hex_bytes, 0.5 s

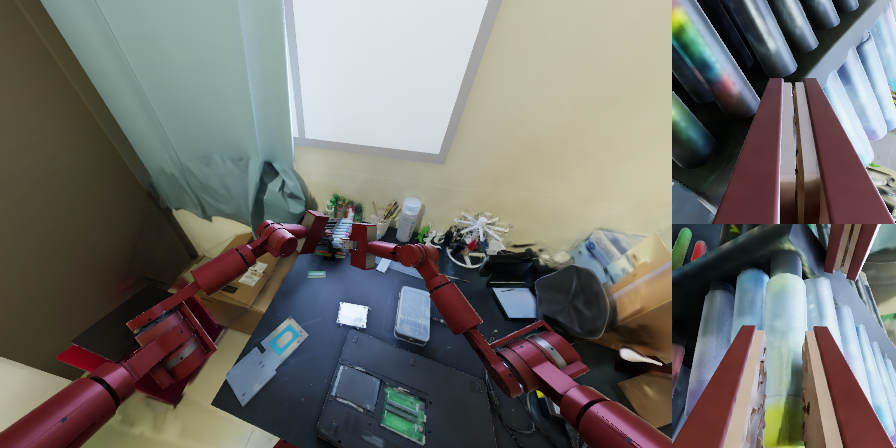R 28 574 553, -57 49 66, 3 -79 62, 8. L -29 569 592, 55 59 59, 41 -80 43, 0. Base. Camera 706, 0 66 75, 100 0 0

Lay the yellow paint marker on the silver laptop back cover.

67B80B55E7F37FF7ECFA7800800800800800800FFF800800800
